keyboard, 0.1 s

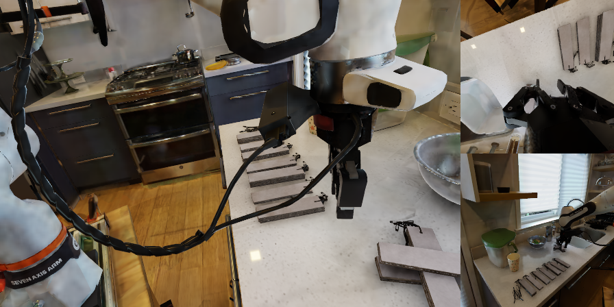R 128 280 297, 1 100 -2, 21 2 98, 51. Camera 369, -8 49 87, 99 17 0

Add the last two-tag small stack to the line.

> d11 r2 s10 e2 z7
